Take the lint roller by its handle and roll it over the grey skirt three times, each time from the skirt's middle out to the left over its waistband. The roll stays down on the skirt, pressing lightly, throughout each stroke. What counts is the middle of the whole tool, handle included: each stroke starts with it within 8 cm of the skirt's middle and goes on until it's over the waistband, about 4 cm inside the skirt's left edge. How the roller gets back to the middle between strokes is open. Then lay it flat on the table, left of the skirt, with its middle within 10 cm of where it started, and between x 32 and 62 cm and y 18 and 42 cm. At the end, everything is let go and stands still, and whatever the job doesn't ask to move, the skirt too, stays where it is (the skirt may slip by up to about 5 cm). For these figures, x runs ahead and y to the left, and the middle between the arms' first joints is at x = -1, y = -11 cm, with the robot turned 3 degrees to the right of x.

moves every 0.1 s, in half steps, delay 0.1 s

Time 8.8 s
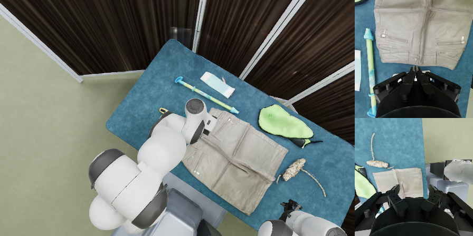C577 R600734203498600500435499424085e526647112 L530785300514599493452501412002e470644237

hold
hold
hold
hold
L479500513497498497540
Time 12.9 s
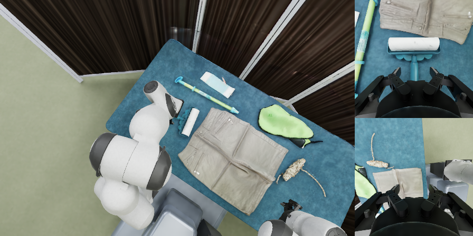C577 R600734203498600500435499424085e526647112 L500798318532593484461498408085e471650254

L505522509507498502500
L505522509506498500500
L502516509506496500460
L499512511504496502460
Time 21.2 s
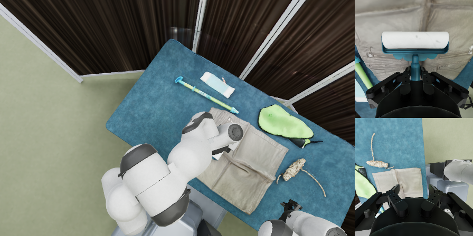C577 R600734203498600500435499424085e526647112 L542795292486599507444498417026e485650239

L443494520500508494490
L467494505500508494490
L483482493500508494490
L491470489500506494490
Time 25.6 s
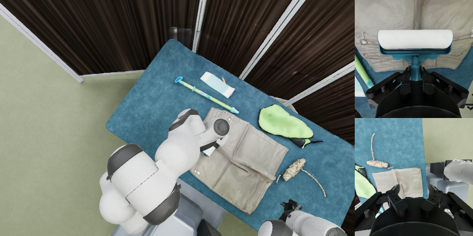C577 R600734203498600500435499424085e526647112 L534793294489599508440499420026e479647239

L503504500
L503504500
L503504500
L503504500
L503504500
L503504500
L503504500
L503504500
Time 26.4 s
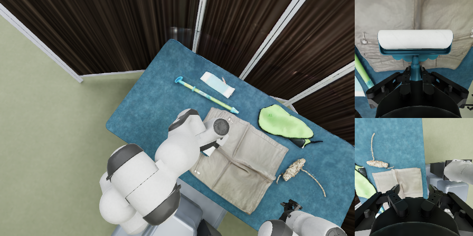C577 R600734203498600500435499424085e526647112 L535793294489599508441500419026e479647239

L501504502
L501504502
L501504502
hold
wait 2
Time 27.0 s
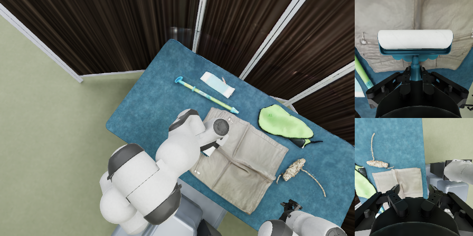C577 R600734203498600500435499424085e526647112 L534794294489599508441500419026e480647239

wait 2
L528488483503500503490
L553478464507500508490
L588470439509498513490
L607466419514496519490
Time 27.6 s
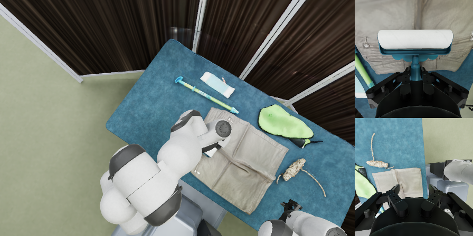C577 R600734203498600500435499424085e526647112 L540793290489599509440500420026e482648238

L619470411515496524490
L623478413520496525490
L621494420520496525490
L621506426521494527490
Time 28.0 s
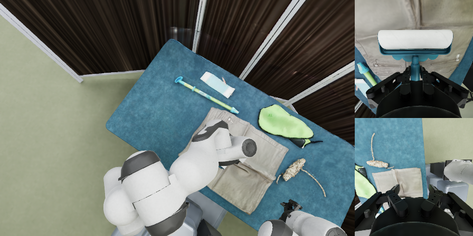C577 R600734203498600500435499424085e526647112 L559788274480597514439499421026e489650233

L607518440520494525490
L595526454520494523490
L564536481516494515490
L535540504513494512490
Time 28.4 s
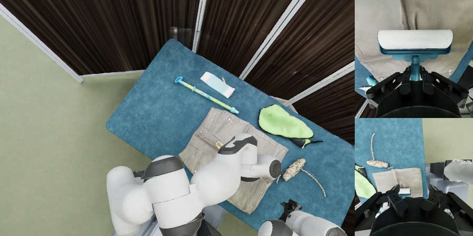C577 R600734203498600500435499424085e526647112 L575793262472594520438498421026e500657230

L500528527511492509490
L478512541509492508490
L447498560510492505490
L421494577510494505490
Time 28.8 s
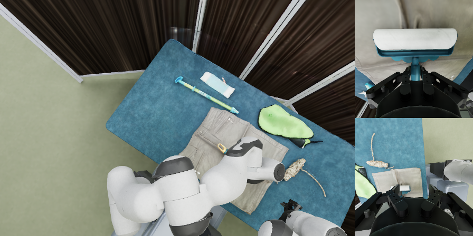C577 R600734203498600500435499424085e526647112 L573796265469593521440498420026e503660231

L394492591508494503490
L375490597507498502490
L365488598
L361484593
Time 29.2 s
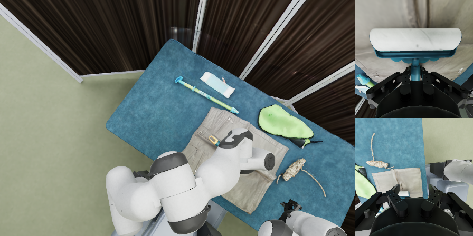C577 R600734203498600500435499424085e526647112 L558798279467592522441498419026e499657235

L364484585
L369484578
L388484564
L406484551
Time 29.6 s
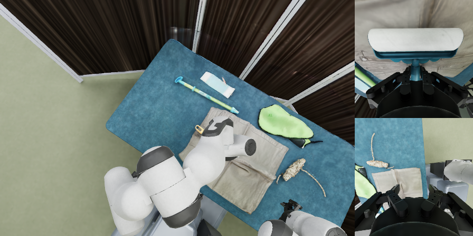C577 R600734203498600500435499424085e526647112 L543798291467592522442499419026e494654238

L436484530
L458484513
L476472503
L484460500
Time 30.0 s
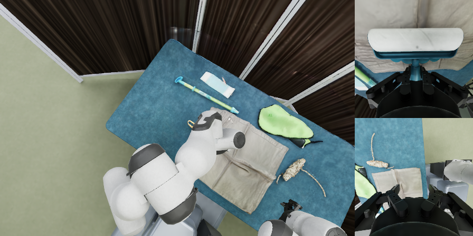C577 R600734203498600500435499424085e526647112 L536798294467592522442498419026e490653239

L487462501
L486466499
L483474499
L480480499
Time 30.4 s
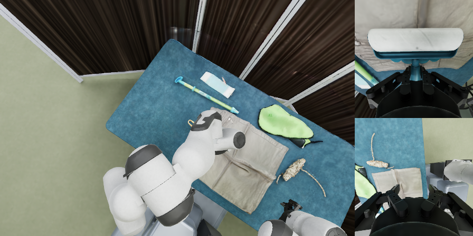C577 R600734203498600500435499424085e526647112 L537796294469592522441500419026e489651238

L480482499
L480482499
L482482500
L486484502
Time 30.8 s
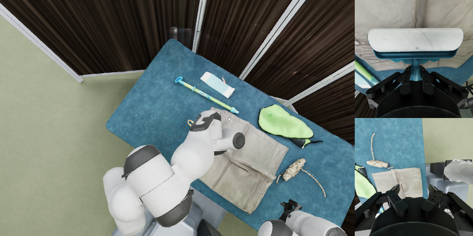C577 R600734203498600500435499424085e526647112 L536795294469592523440500420026e488651238

L492490499
L497496500
hold
L503504497
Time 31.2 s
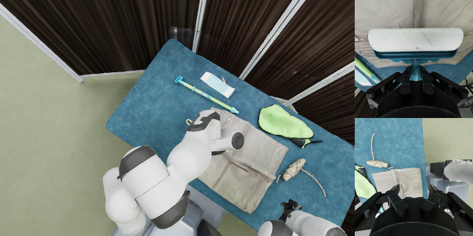C577 R600734203498600500435499424085e526647112 L534793294468592523440500420026e486649238

L503504500
L503504500
L503504503
L503504503
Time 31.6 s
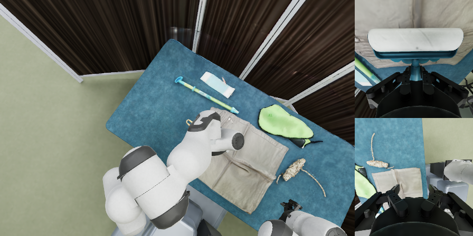C577 R600734203498600500435499424085e526647112 L534793294468592523440500420026e486649238

L503504503
L503504503
L503504503
L503504503
L503504503
L503504503
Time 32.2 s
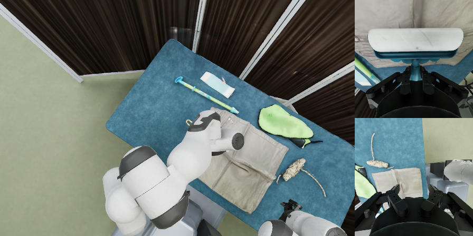C577 R600734203498600500435499424085e526647112 L534793294468592523441500419026e486649238

L503502503
L505500503
L504500502
hold
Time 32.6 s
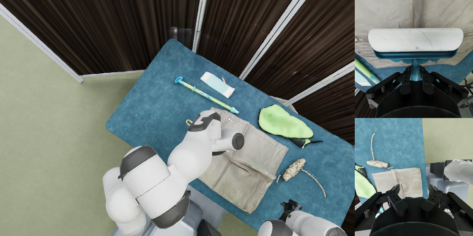C577 R600734203498600500435499424085e526647112 L534794294468592523441500420026e486650238

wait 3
L481486514
L463474527499500498490
L439470543496500495490
L421468553493500492490
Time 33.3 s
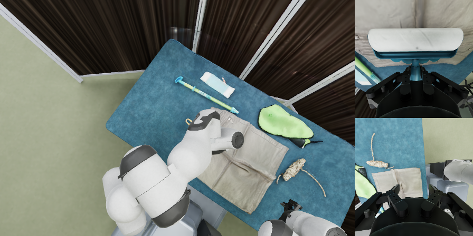C577 R600734203498600500435499424085e526647112 L532793298467592523442500419026e485649239

L413470550492502491490
L411480547492504488490
L414490541492506485490
L420496536492508485490
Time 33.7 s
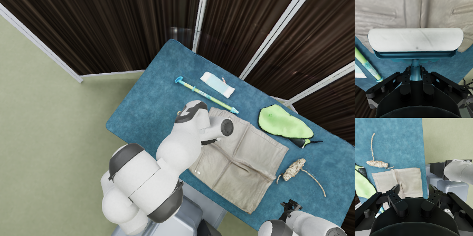C577 R600734203498600500435499424085e526647112 L518791309469593520444499417026e479648241

L421508535491508487490
L424516535491508487490
L431520534492508485490
L450518522494506487490
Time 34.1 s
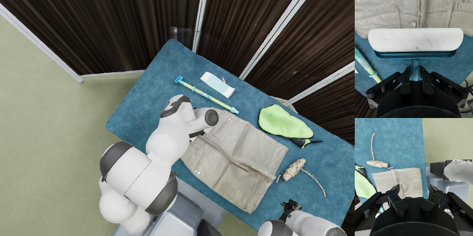C577 R600734203498600500435499424085e526647112 L508792315473595518443499418026e476647244

L464526516494506490490
L477530510495506491490
L483534507495506491490
L484534506495504491490
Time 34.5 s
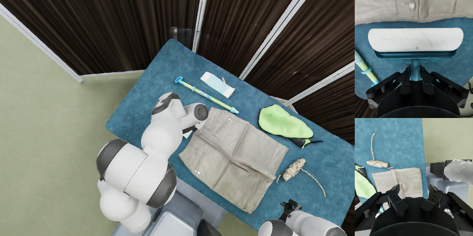C577 R600734203498600500435499424085e526647112 L503796318475595517442499418026e475648247

L484530506495504491490
L488522505496504493490
L493518504496504493490
L497518503499504493490
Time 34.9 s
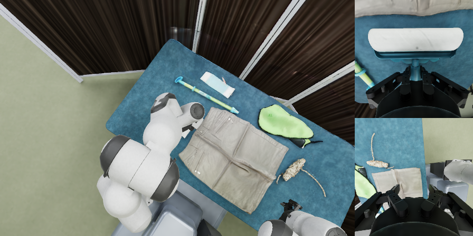C577 R600734203498600500435499424085e526647112 L500799319476596516442498418026e477650249

L500520503499504493490
L500522503499504493490
L500518503498504494490
L500512503498504494490
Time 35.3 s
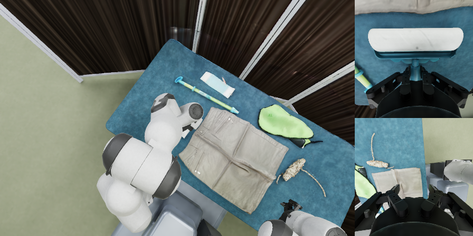C577 R600734203498600500435499424085e526647112 L500802319476596515442499419026e478651250

L501506504500502494490
L501504504500502494490
L503504503500502494490
L503504503500502494490
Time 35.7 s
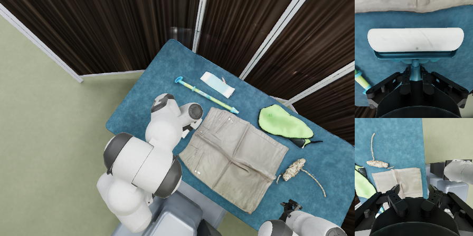C577 R600734203498600500435499424085e526647112 L500802319477596515442499419026e478651251

L501504502
hold
hold
L502500496
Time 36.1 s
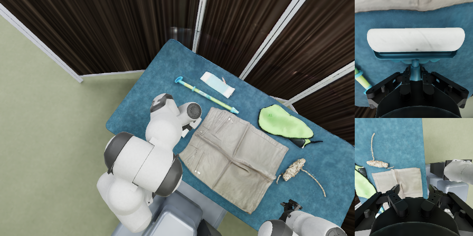C577 R600734203498600500435499424085e526647112 L500803320479596516441500419026e478652251

L503500495
L502500496
L502500496
hold
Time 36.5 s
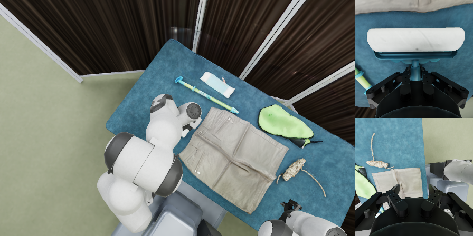C577 R600734203498600500435499424085e526647112 L501803319479597516441500419026e479652251

hold
hold
hold
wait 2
L499498498498500501526
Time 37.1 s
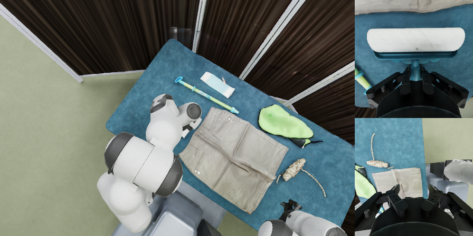C577 R600734203498600500435499424085e526647112 L501803319479596516441500419026e479652251

L499498498498500501526
L499498498498500501525
L499498498498500501524
L499498498498500501514
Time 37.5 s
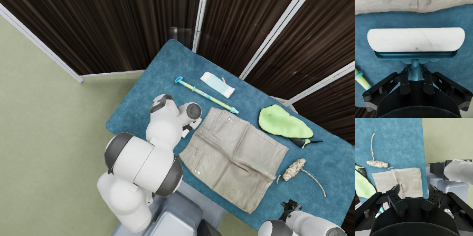C577 R600734203498600500435499424085e526647112 L500803319479597516441500419046e479652251

L499498498498502501505
hold
hold
hold
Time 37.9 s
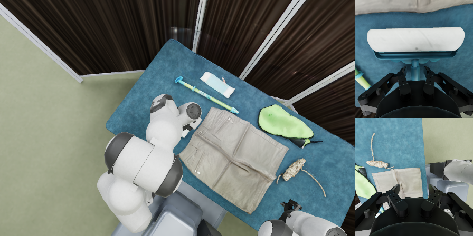C577 R600734203498600500435499424085e526647112 L500803319479597515441500419051e479652251

hold
hold
hold
hold
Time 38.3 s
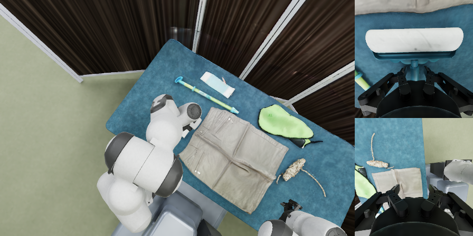C577 R600734203498600500435499424085e526647112 L500803319478596515441499420051e478651251

L500472503502498499534
L500448503502500499534
L501410502502500499530
L502382499502500499521
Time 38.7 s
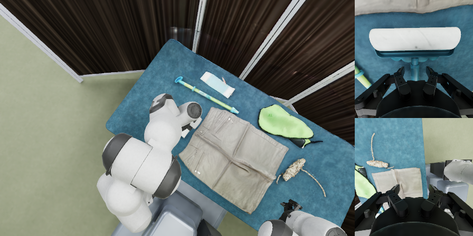C577 R600734203498600500435499424085e526647112 L500796320478596515441499419078e474648247

L499368496500500497512
L498366491
L497406487
L495448486
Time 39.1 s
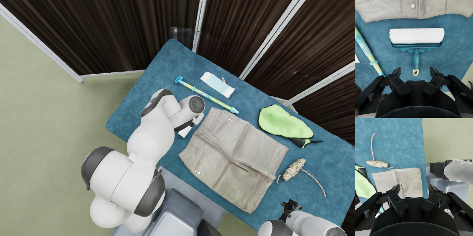C577 R600734203498600500435499424085e526647112 L501780321478596516441500419085e466644240

L495484486
L495506488
L498510494
L500506500
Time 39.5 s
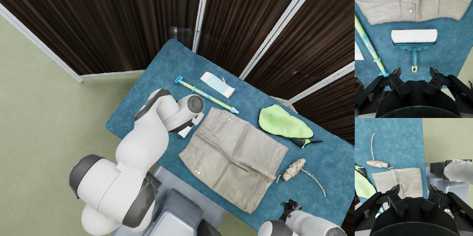C577 R600734203498600500435499424085e526647112 L500778318479597515441499419085e461642236

L505502506
L505500509
L505500509
L505500509
L505500509
L504500507
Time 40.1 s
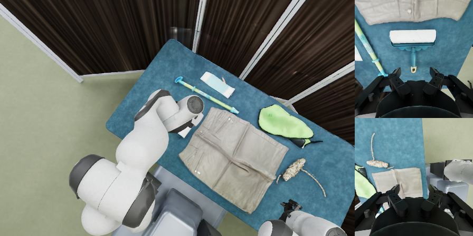C577 R600734203498600500435499424085e526647112 L500778318479597515441499419085e462642236

L504500507
L501502504
L503502503
hold
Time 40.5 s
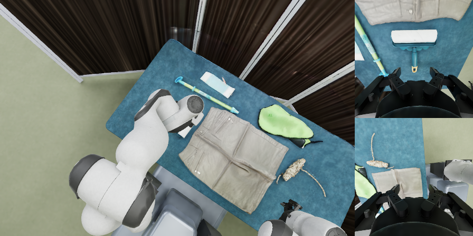C577 R600734203498600500435499424085e526647112 L500777319479597515441500419085e462642236

hold
hold
hold
hold
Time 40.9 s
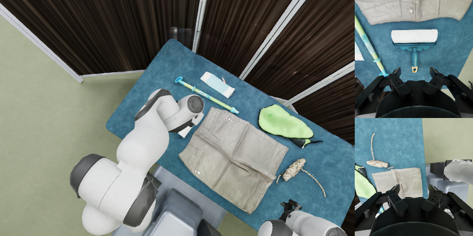C577 R600734203498600500435499424085e526647112 L500778319479597515441500419085e462642236

hold
hold
hold
hold
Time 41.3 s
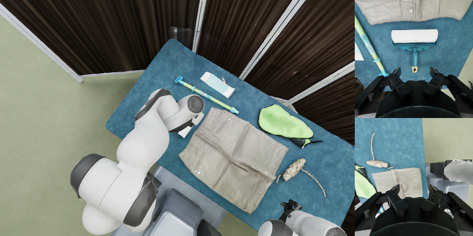C577 R600734203498600500435499424085e526647112 L500778319479597515441500419085e462642236

hold
hold
hold
hold
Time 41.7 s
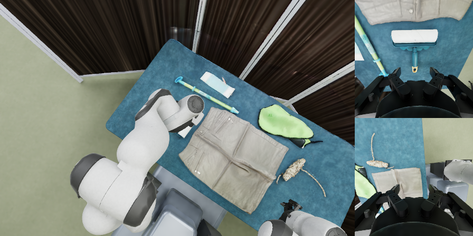C577 R600734203498600500435499424085e526647112 L500778319479597515441500420085e462642236

hold
hold
hold
hold
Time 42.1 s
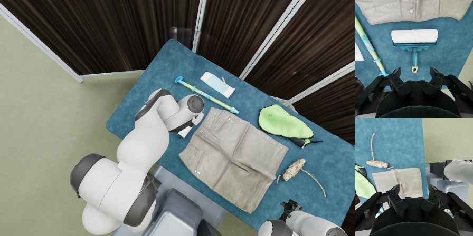C577 R600734203498600500435499424085e526647112 L500778319479597515441500420085e462642236

done
